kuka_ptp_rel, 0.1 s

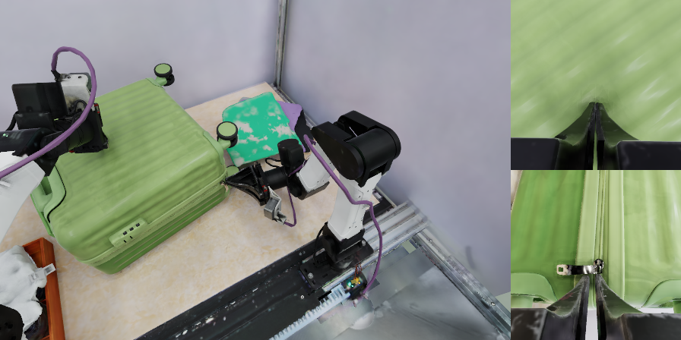R joints -1 97 19 54 -79 -113, 297 -148 117, 18 98 -8, 6 7 100, 8. L joints -25 102 99 -31 -1 1, 465 99 270, 75 -33 -57, -41 -91 -2, 0. Camera -114 3 753, 52 -29 -80, -49 -87 0

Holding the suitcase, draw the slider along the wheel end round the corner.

R: PTP_REL {A1 0.07, A2 0.40, A3 0.04, A4 0.79, A5 -0.17, A6 0.64}
R: GRIP(7.3)
